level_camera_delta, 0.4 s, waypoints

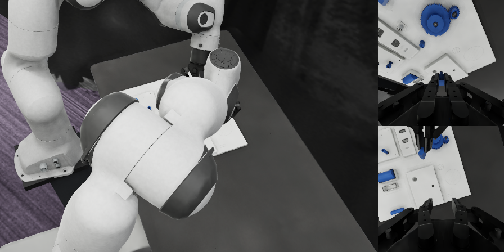R 77 979 749, -1 98 20, 100 -1 9, 40. L 22 1025 891, -15 83 -53, 94 -4 -33, 11. Camera 1140, 0 80 59, 100 0 0

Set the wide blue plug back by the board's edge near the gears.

R485503564500501501499 L536496478496453506489
